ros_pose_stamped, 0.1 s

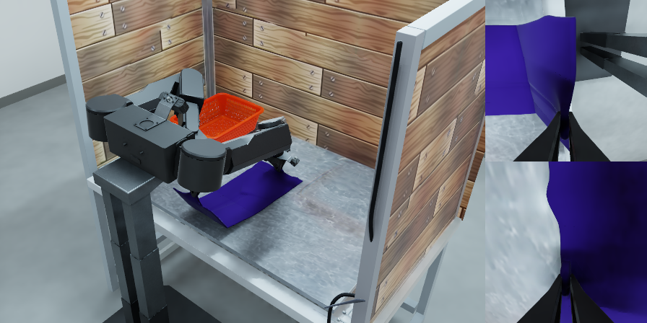R 606 -30 20, 23 -1 -97, -97 4 -23, 9. L 144 -16 162, -17 2 -99, -98 9 17, 8. Camera -787 -993 1208, 64 53 -56, 64 -77 0
right_pose: {position: {x: 0.6062, y: -0.0303, z: 0.0197}, orientation: {x: -0.687, y: 0.717, z: -0.083, w: 0.082}}
right_gripper: {position: 0.0086}
left_pose: {position: {x: 0.1440, y: -0.0158, z: 0.1625}, orientation: {x: 0.673, y: -0.735, z: -0.066, w: 0.055}}
left_gripper: {position: 0.0085}

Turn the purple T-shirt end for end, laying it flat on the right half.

right_pose: {position: {x: 0.6041, y: -0.0302, z: 0.0159}, orientation: {x: -0.689, y: 0.716, z: -0.081, w: 0.081}}
right_gripper: {position: 0.0000}
left_pose: {position: {x: 0.1438, y: -0.0157, z: 0.1625}, orientation: {x: 0.672, y: -0.735, z: -0.066, w: 0.055}}
left_gripper: {position: 0.0000}
